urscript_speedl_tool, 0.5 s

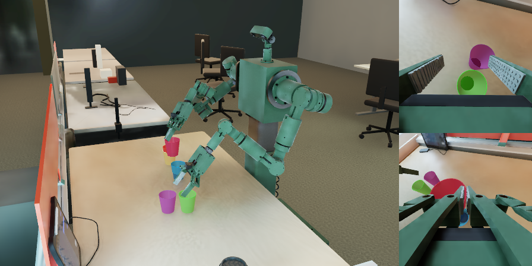R -166 673 1768, -44 70 -57, -70 13 70, 4. L -91 775 1395, -59 79 -16, -41 -12 90, 85. Camera 902, 0 34 94, 100 0 0

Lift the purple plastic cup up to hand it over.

speedl(in_tool([0.000, 0.000, 0.000, 0.00, 0.00, 0.00]), a=5) # right
rq_move(255) # right
speedl(in_tool([0.021, 0.029, 0.030, -0.02, 0.08, 0.00]), a=5) # left
rq_move(0) # left
